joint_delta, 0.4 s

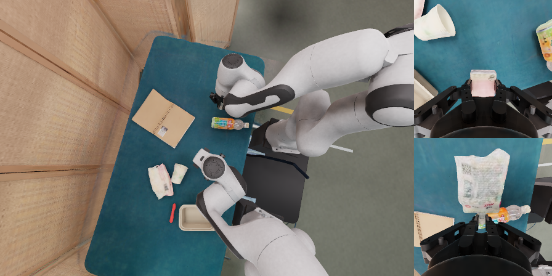R joints 11 -14 -20 -163 9 147 32, 350 -276 134, -2 17 -99, -100 5 3, 14. L joints -40 -10 2 -159 -3 147 -62, 290 23 129, -6 0 -100, -30 -95 2, 44. Camera 338 14 1021, 4 -13 -99, -95 -31 0

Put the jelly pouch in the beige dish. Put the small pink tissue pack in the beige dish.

R500497497498499499498486 L530422569443515457729460
